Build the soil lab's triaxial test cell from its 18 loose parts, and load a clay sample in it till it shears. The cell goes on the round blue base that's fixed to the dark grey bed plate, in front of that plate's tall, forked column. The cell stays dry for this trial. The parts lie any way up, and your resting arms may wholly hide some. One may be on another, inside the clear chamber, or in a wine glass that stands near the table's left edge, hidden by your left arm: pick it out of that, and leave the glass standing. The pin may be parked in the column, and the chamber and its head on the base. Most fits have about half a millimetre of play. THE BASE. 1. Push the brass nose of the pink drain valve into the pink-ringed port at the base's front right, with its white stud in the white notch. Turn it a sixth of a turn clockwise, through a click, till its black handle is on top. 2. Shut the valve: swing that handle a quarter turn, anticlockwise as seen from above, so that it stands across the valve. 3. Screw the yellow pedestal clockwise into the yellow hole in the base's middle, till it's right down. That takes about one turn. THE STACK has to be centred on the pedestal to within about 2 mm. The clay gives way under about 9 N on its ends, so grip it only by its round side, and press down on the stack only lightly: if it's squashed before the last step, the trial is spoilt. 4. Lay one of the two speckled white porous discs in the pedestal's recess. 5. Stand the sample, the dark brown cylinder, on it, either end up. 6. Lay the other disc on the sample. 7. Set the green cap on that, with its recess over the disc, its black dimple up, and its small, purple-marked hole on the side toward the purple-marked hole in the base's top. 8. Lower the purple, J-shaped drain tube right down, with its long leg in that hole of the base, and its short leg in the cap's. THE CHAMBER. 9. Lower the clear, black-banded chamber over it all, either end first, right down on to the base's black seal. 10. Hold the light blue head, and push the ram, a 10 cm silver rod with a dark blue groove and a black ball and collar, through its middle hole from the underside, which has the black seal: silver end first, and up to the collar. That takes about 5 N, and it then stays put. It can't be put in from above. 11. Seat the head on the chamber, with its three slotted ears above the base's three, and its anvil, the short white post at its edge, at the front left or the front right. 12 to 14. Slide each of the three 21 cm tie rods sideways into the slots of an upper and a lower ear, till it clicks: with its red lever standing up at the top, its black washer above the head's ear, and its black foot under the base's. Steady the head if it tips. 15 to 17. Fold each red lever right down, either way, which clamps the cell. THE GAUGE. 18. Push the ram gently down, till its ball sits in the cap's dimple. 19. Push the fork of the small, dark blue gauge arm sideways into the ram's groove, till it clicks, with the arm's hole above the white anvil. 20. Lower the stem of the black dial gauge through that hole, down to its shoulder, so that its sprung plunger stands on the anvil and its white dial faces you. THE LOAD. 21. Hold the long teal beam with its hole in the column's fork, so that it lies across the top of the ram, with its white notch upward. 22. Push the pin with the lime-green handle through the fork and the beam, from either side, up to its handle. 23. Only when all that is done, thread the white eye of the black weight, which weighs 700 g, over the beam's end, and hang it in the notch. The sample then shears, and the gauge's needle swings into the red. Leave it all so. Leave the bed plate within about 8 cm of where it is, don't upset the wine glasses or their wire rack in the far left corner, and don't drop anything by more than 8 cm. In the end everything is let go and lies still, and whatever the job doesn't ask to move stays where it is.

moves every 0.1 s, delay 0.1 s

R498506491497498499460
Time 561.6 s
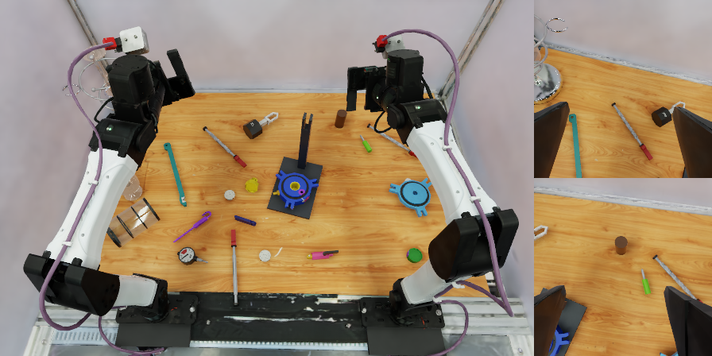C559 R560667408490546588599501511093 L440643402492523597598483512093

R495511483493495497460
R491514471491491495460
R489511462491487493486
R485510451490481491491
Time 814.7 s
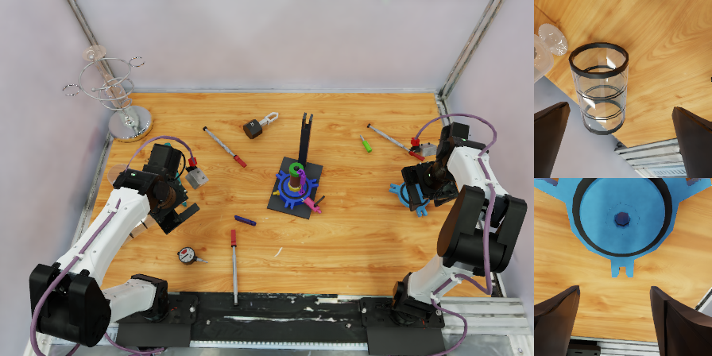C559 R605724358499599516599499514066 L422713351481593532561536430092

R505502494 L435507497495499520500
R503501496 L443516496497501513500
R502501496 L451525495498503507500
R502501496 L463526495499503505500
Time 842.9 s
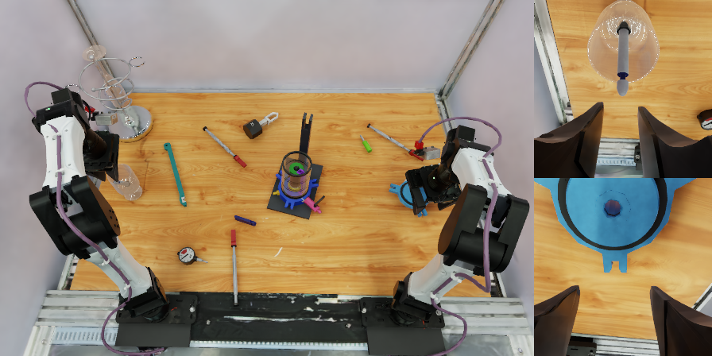C559 R606725356498599514599500515066 L393705374499598521600501500028

L502517506500501500500
L504516503498501499500
L504514503
L504514504
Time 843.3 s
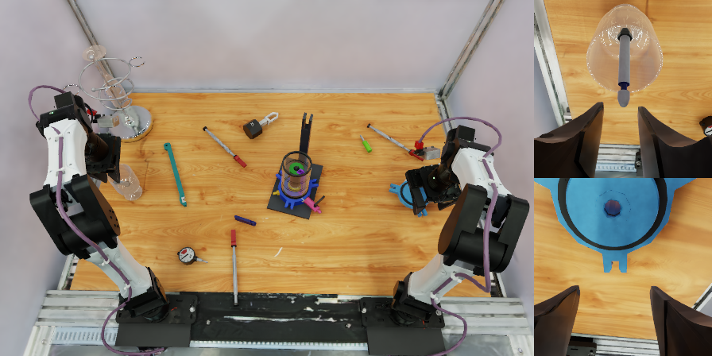C559 R606725356498599514599500515066 L393707374499598521600501500028

L503514504
L503512504
L504510504
L504509503
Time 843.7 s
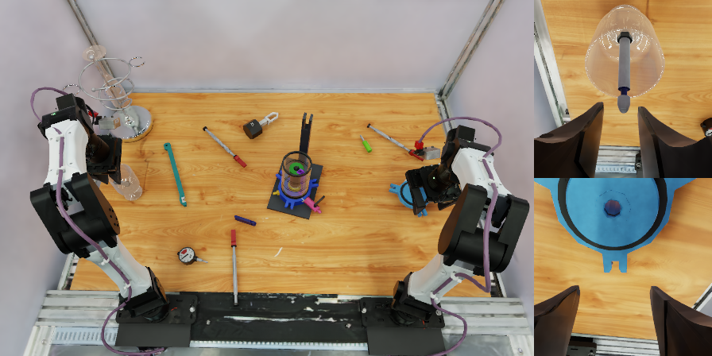C559 R606725356498599514599500515066 L393709374500598520600500500028

L504508503
L504508503
L504507503
L503507502
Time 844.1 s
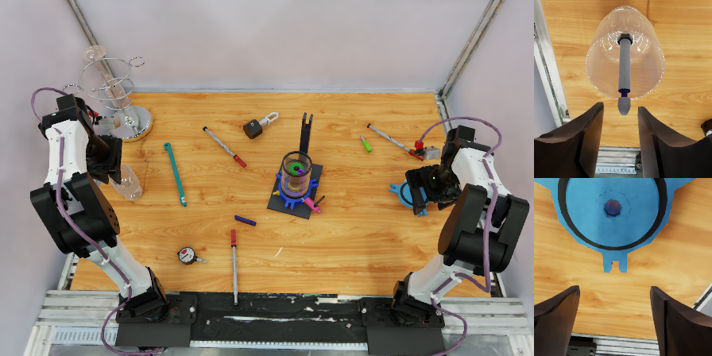C559 R606725356498599514599500515066 L393710374500598520600500500028

L503505501
L502502501
hold
hold
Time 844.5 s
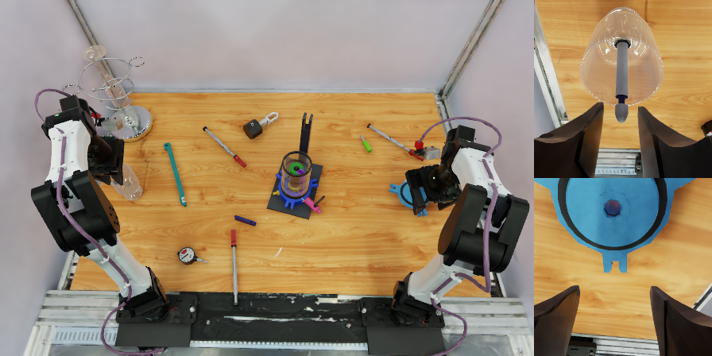C559 R606725356498599514599500515066 L394711375500598519600500499028

hold
hold
L500500501500500500472
L500501501500500500472
L500500501500500500482
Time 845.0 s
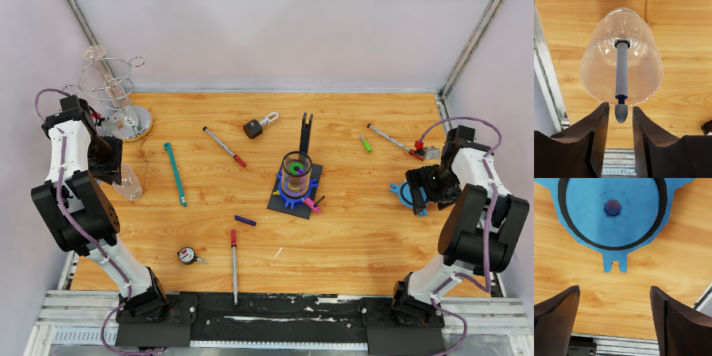C559 R606725356498599514599500515066 L394711375500598519600500499011

L500500501500500500490
L500500501500500500490
L500500501500500500489
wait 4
L502495499498500499490
L503489496497500499490
L503484496497500499490
L503479494
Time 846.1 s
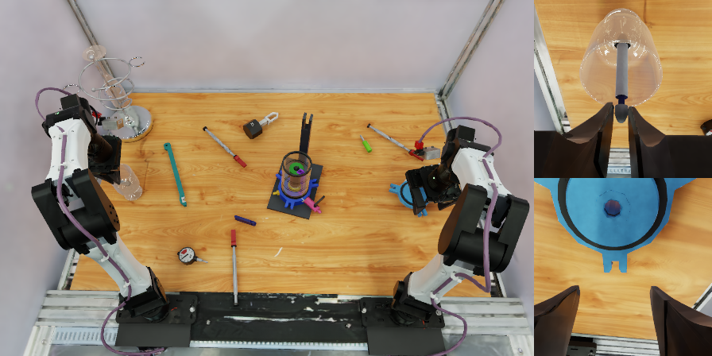C559 R606725356498599514599500515066 L394711375501598518600499499011

L501475493
L500475492
L500475492
L500476491
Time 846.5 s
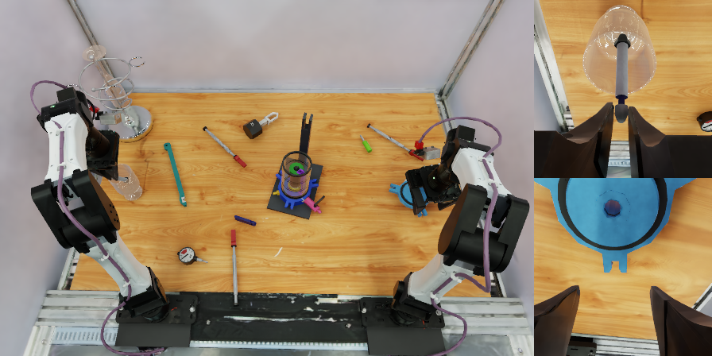C559 R606725356498599514599500515066 L394705375501598518600499498011

L500477492
L501478491
L501478491
L501477490
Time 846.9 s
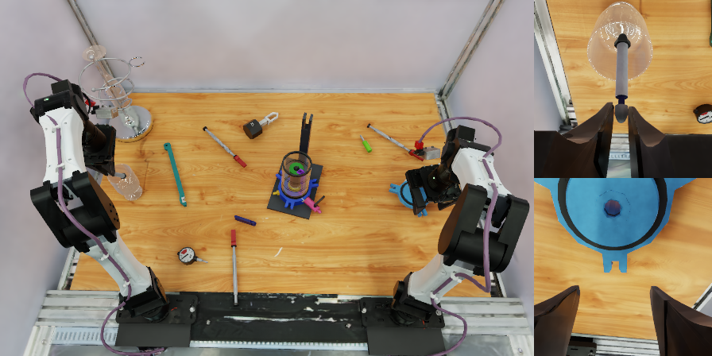C559 R606725356498599514599500515066 L394699375501598518600499498011

L501477488
L501477487
L500478487
L499477488
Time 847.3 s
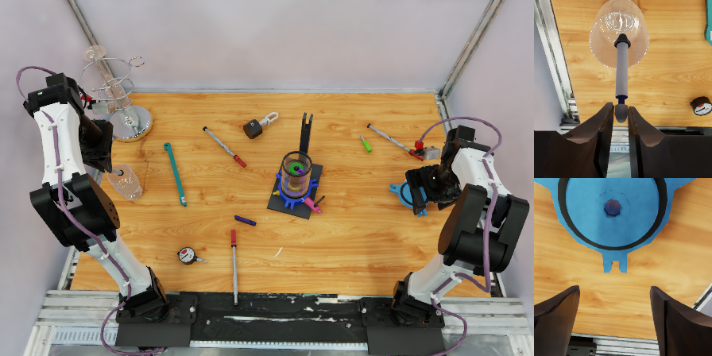C559 R606725356498599514599500515066 L395694374501598518600499498011

L498480491500499500490
L496483493501499501490
L497488493
L496490494
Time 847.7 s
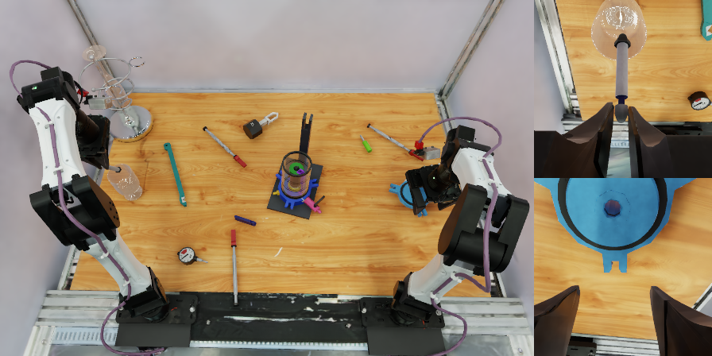C559 R606725356498599514599500515066 L395690374501598519600500498011

L496492494
L496493494
L496493494
L496494494
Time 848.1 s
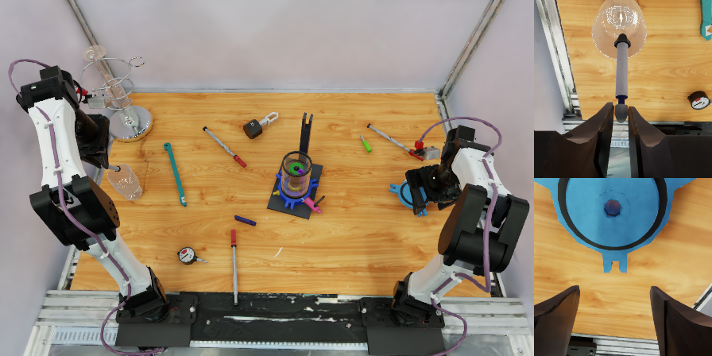C559 R606725356498599514599500515066 L395689374501598519600500498011

L496494494
L497495495
L498496497
L500496498
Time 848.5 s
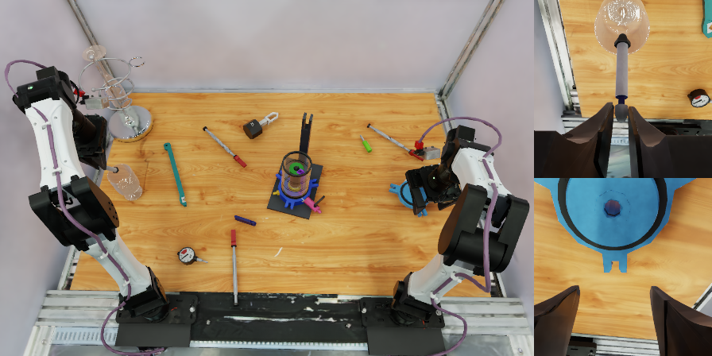C559 R606725356498599514599500515066 L394689373501598518600499500011

L500497499
L500497499
L500498499
L500498499
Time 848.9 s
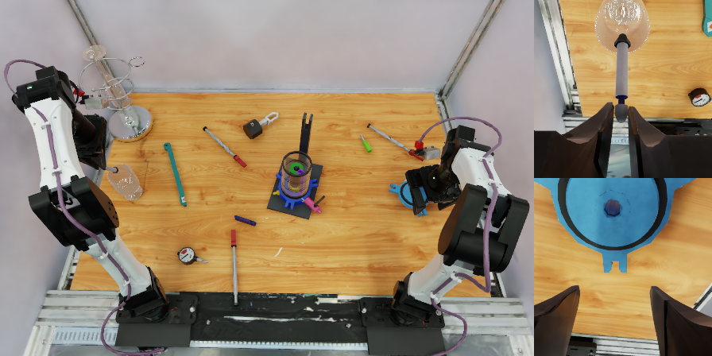C559 R606725356498599514599500515066 L394688373501598518600500499011

L500498499
L500498500
hold
hold
hold
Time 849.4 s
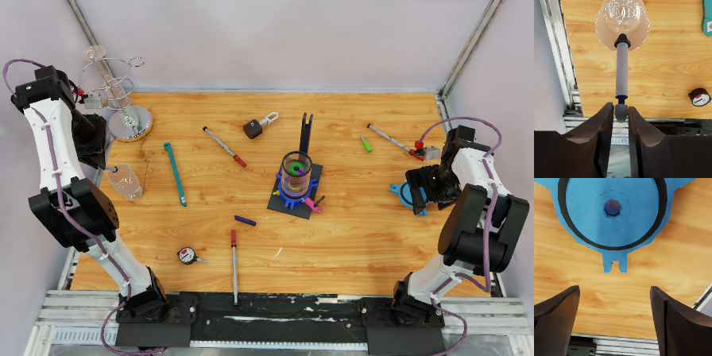C559 R606725356498599514599500515066 L394688373500598519600500499011

hold
R496497504503500500500 L502499503502499501490
R492495509507501501500 L503497505504498503490
R483487506511500501500 L513496501506500503490
R475481502514500502500 L523495497507502503490
R462472489514499504500 L537496494511509502490
R454467481513498506500 L546496496516515502490
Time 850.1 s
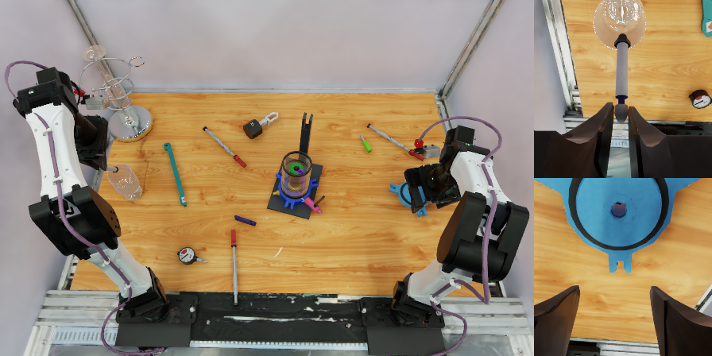C559 R602721356498597524599498515066 L398686370498597524600503496011

R450465476514498507500 L550499498520520502490
R447466472513498509500 L550500502524523502490
R450466472512498509500 L550502505526525501490
R453467475512499508500 L549504506526526499490
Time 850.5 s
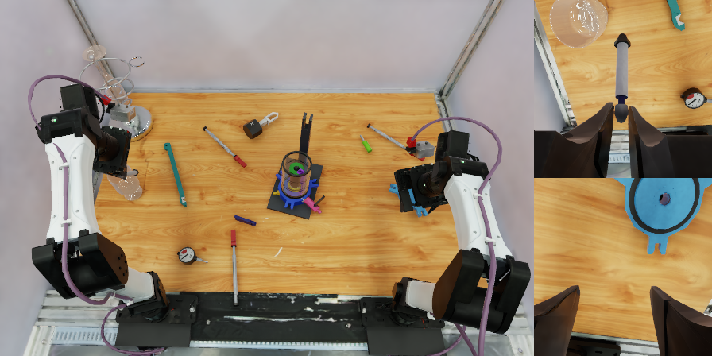C559 R589708351494591541598498518066 L413685364502591542597508478011

R461470478510500506500 L550504507526527497490
R466474480508502504500 L551504507526527495490
R473479483504502503500 L553504507526527492490
R478481488503503501500 L554503506525528490490
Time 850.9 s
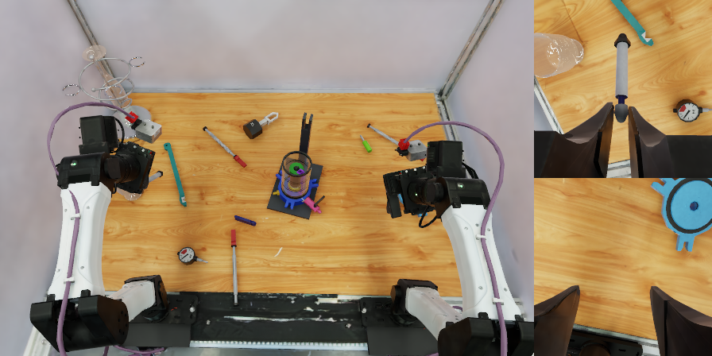C559 R577698345488585552598500522066 L427688359516579559590513458011

R482480498504501502500 L555502505523527486490
R484478507507499502500 L557501504522526484490
R490483509507499502500 L559502502520526482490
R495488507506500501500 L560502500519526481490
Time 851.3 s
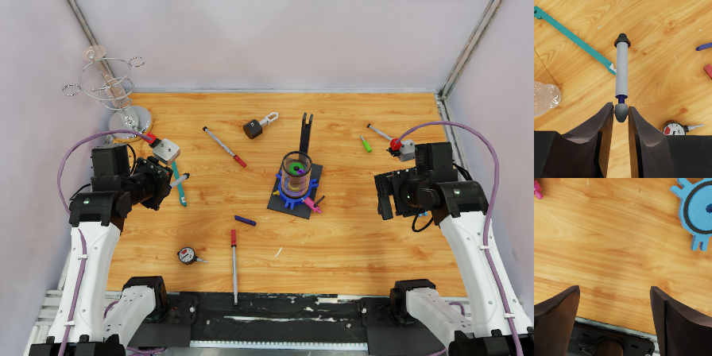C559 R572694345486584553597502523066 L441691356539564566579513441011

R497492506504500501500 L559501499517525480490
R498492506504500500500 L559500498515524480490
R498492506504500500500 L558500498512522480490
R498492506504500500500 L557499497511521480490
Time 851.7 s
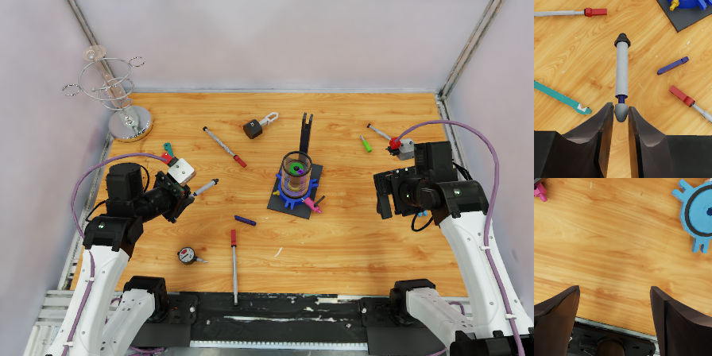C559 R571694345486583553597502523066 L456694353562548562566511426011

R498493505504500500500 L551500500509515482490
R499495505504500500500 L546501504508510484490
R500496504 L545500504507508484490
R501498503 L544500504507506485490
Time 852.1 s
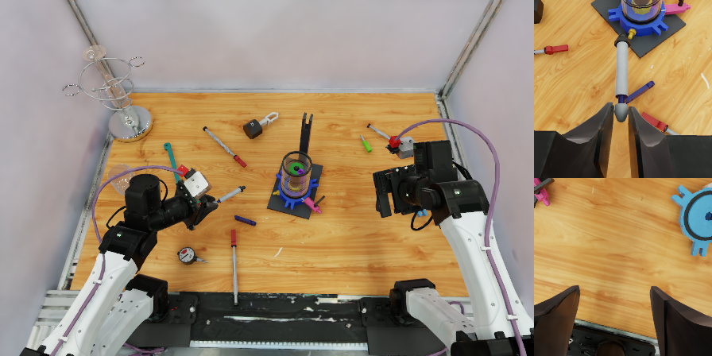C559 R571692346485582556597501524066 L470698350576536555556508417011

R501499501 L544501504505504486490
L545501503504503487490
L546502503503501488490
L547502502503498489490
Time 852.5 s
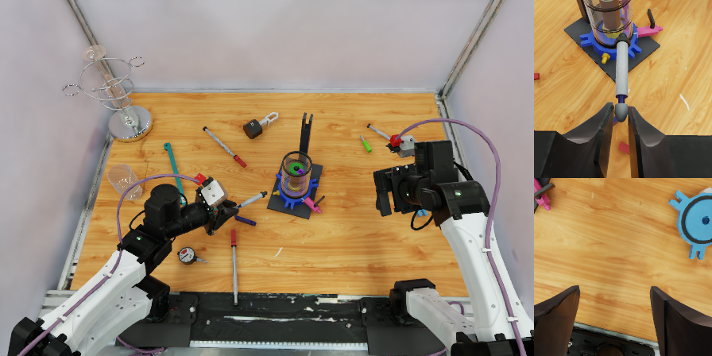C559 R571692346485581557597501524066 L483702348583529549550504413011

L548503501503497490490
L548500501503496490490
L548501501503495490490
L548503500502495491490
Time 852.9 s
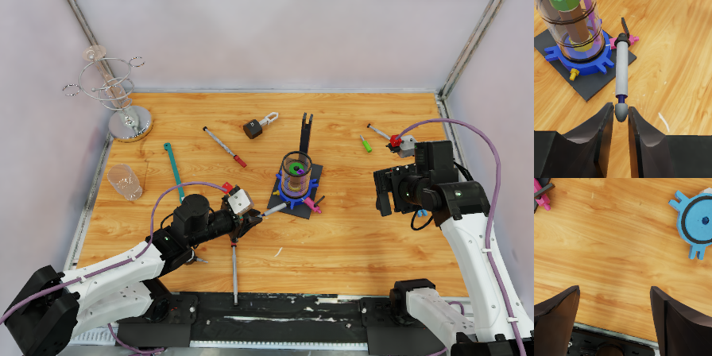C559 R571692346485581557597501524066 L497708344585528546547503412011

L550504499502495491490
L551503498501495490490
L554501499502495489490
L558498500503496488490
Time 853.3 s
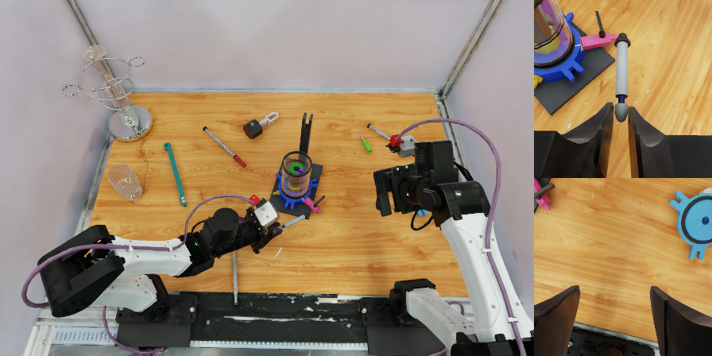C559 R571692346485581557597501524066 L510718340584532545546502411011

L556499500503496488490
L554503499502497489490
L544504498502498490490
L537506497501499491490
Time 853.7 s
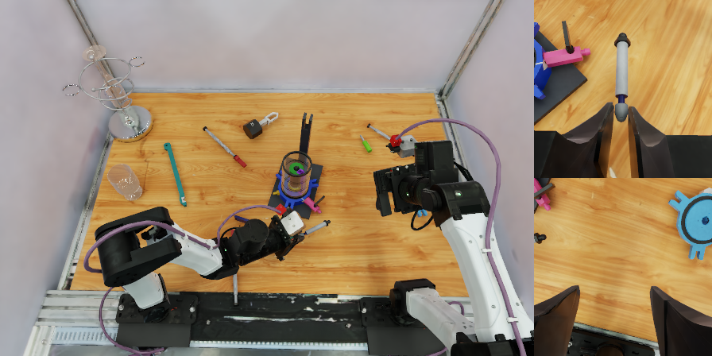C559 R571692346485581557597501524066 L524725338584531545547503412011

L525509495500500494490
L517512493499502497490
L512506494499502497490
L511500496499501496490
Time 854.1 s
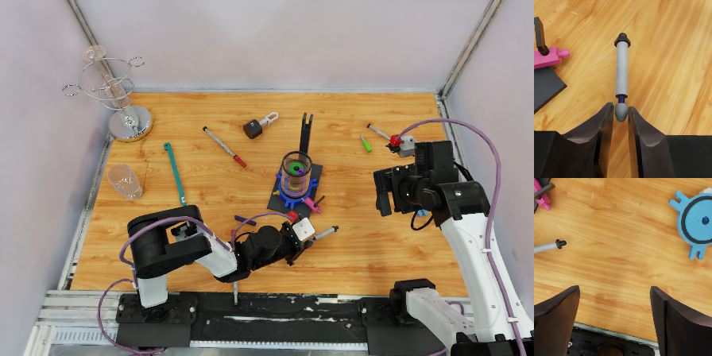C559 R571692346485581557597501524066 L527731337583533544546503411011

L511495496500501495490
L512494496500501494490
L511495496500501495490
L511495496500501495490
L509495497500501495490
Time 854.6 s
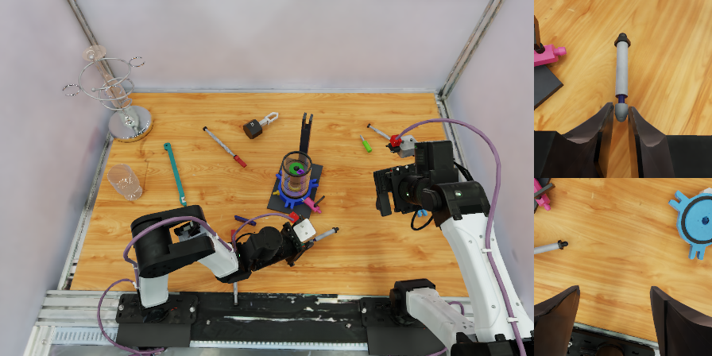C559 R571692346485581557597501524066 L529731337584532543545503411011

L506495499500500496490
L503495501
L502497500
hold
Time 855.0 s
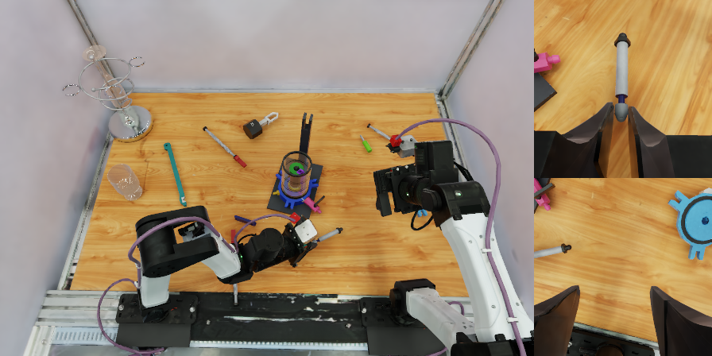C559 R571692346485581557597501524066 L531730336585529543545501411011

hold
L499502500
L498502501
L498502501
L498502501
L499501501
L499502500
L499502501
L499502500
L499501500
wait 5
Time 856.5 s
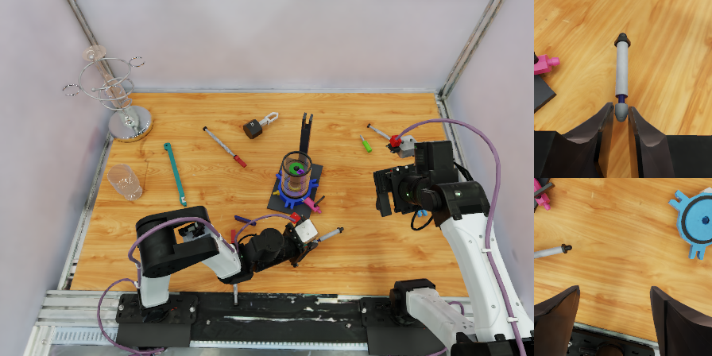C559 R571692346485581557597501524066 L531730336585529543545501411011

hold
hold
hold
hold
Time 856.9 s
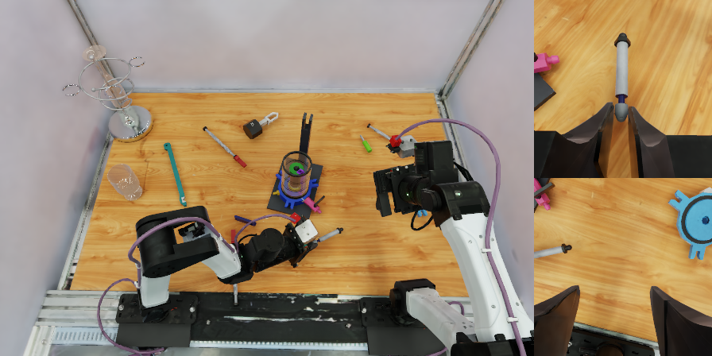C559 R571692346485581557597501524066 L530730336585530543545501411011

hold
L500503500500500501490
L500507499
L501510499499500502490
L501513500499500503490
L502513500499500503490
L502513500499500503490
L502510500
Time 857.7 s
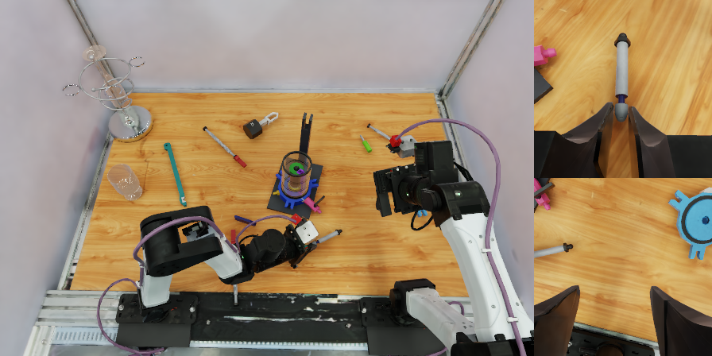C559 R571692346485581557597501524066 L530733336584532543545501411011

L501508499
L501505499
L501504499
L501504499
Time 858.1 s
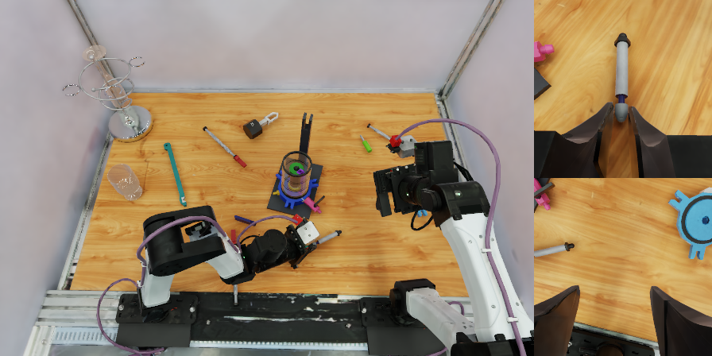C559 R571692346485581557597501524066 L530734336584533543546501411011

L501504499
L501503499
hold
hold
hold
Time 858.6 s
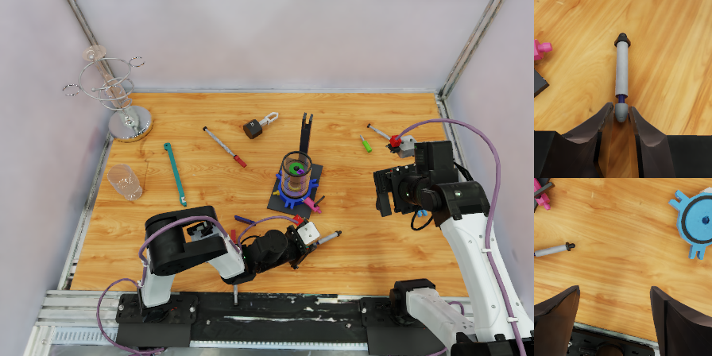C559 R571692346485581557597501524066 L531735336584534543545502411011

hold
L500500500500501500524
L500500500500501500524
L500500500500500500522
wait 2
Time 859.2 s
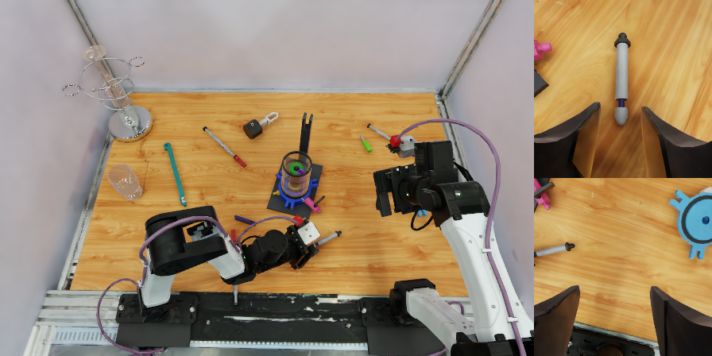C559 R571692346485581557597501524066 L531735336584534543545502411034

hold
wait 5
R502502499499499500480 L495501498499500501510
R504505498498497499480 L489503496498499502510
R513508504498497498485 L478503487496500503507
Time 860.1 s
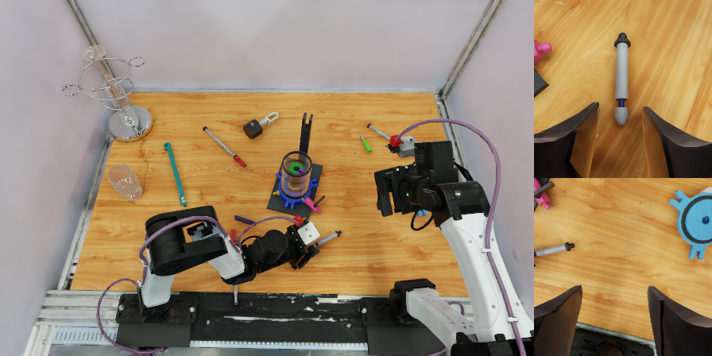C559 R571692346486581556597500524047 L531735336584534543545502411043

R521511510498498497500 L467502478494502505500
R532518515497499497500 L457494476489502503500
R539524518496499496500 L456482479486500500500
R546530521496499497500 L459475485480498497500
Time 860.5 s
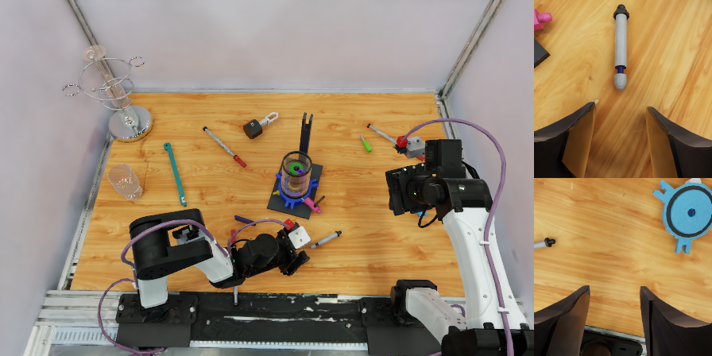C559 R581697347491585552598498521047 L521733330583538540544498410043

R550533522496499497500 L461473490475496496500
R550536524497499498500 L465472495471494495500
R549538524499499499500 L467475493468494496500
R541537523501498500500 L471476491465495495500
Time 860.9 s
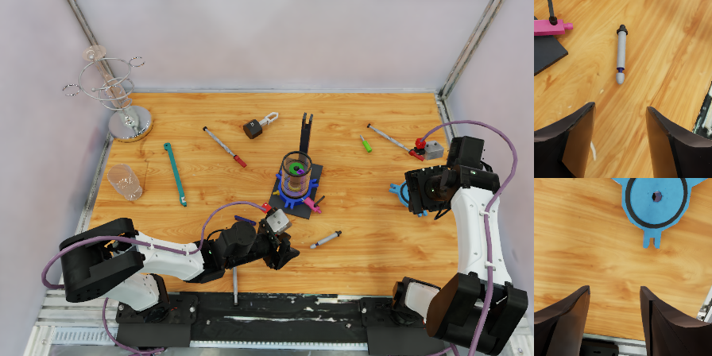C559 R597710351495590543599497516047 L513717331586535538548476415043

R536536522502499500500 L476472492464495494500
R525531520503499499500 L481462495463495490500
R518527518503500499500 L483456496463495488500
R506521509500500501500 L483454496463495488500
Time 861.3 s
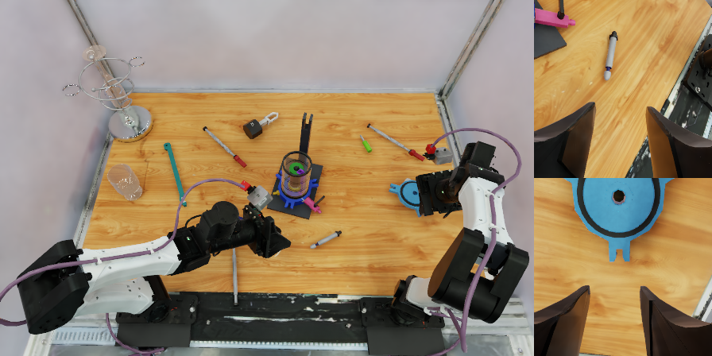C559 R606721354496591540599498515047 L508703333587535534549447430043

R499516502498500503500 L484452496463496487500
R498510499498500503500 L485451496463496487500
R498506499 L485449496464497487500
R499504501 L485448496464497487500
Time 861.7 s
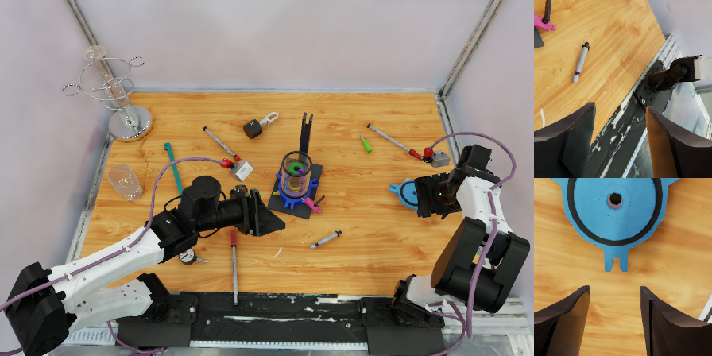C559 R606724354495592539599499515047 L504686336590531531543423453043

R499503502 L484446496465498486500
R499503502 L483446496466498486500
R499503501 L482445496467499487500
R499502502 L481444496471500488500
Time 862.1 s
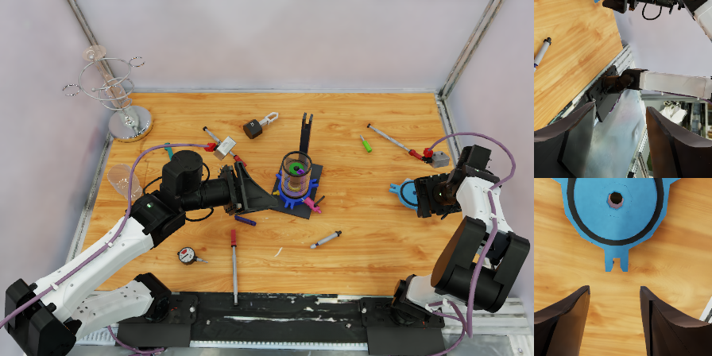C559 R606725354495592538599499515047 L500668339592526529533408480043

R499501502 L480443497474500490500
L478450497480501493500
L477458497484502496500
L477471496489503498500
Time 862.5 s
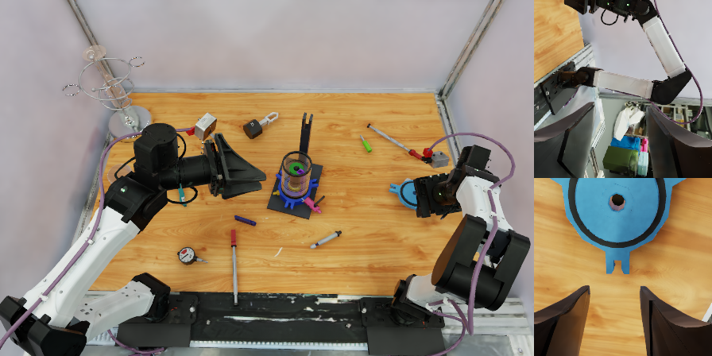C559 R606725354494592538599500516047 L494648342594520528523403494043

L477480495493503499500
L481489498497501500500
L485492502500498500500
L491496501
